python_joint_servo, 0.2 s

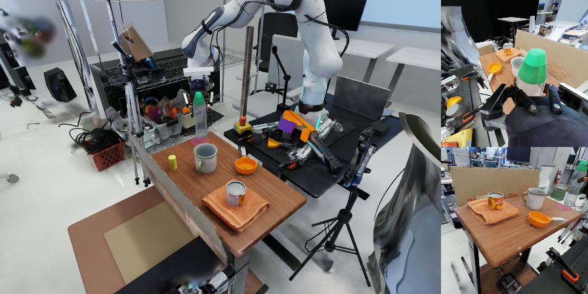R joints -34 26 -11 -115 64 100 38, 524 -206 167, 43 77 -47, 87 -49 -2, 59. Camera 1000 608 642, -48 -66 -58, -81 59 0
arm.servo_j([-0.585, 0.454, -0.195, -2.000, 1.112, 1.748, 0.671])
arm.gripper.move(0.059)

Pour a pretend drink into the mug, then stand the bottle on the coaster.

arm.servo_j([-0.603, 0.492, -0.186, -1.989, 1.158, 1.732, 0.630])
arm.gripper.move(0.020)
